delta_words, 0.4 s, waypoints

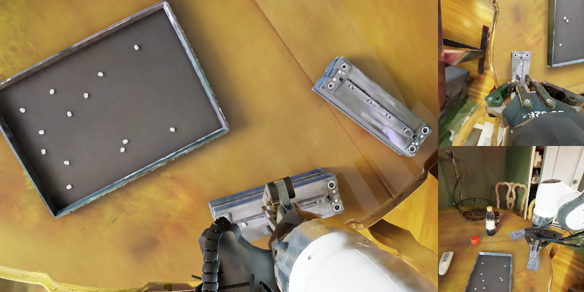R 159 594 -150, 0 100 1, -27 0 96, 22. Camera 681, 15 98 -9, 99 -15 0

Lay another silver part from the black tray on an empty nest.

R left 41 up 18 away 50 tipaway 0
